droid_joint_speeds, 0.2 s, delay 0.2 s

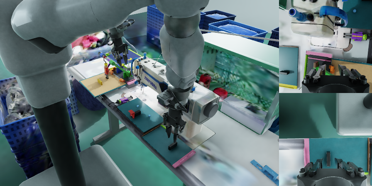R joints 68 34 -146 109 -41 29 -25, 338 -374 72, 0 -1 -100, -1 100 -1, 33. L joints -66 -80 128 -108 -92 25 8, 439 125 167, 18 -4 -98, -98 -11 -17, 35. Camera -124 -763 711, 50 65 -58, 80 -61 0

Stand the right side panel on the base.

[0.00, 0.00, 0.00, 0.00, 0.00, 0.00, 0.00, 0.64, 0.24, 0.08, -0.21, -0.18, 0.69, 0.21, -0.10, 0.60]
